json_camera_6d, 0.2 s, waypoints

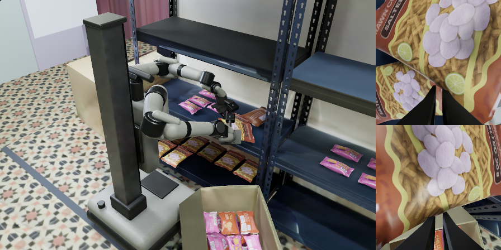R 208 74 1594, 19 24 95, 98 1 -20, 8. L 194 -30 1684, 24 88 41, -84 40 -37, 7. Camera 1592, 0 -83 -56
{"right": {"position": [0.208, 0.074, 1.594], "rotation": [0.060, -0.970, 0.235, 0.980, 0.013, -0.197], "gripper": 0.008}, "left": {"position": [0.194, -0.030, 1.684], "rotation": [0.486, 0.259, -0.834, -0.841, 0.397, -0.367], "gripper": 0.007}}

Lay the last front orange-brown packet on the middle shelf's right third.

{"right": {"position": [0.231, 0.059, 1.619], "rotation": [0.013, -0.982, 0.186, 0.977, -0.027, -0.212], "gripper": 0.009}, "left": {"position": [0.212, -0.036, 1.703], "rotation": [0.470, 0.275, -0.839, -0.840, 0.432, -0.329], "gripper": 0.007}}
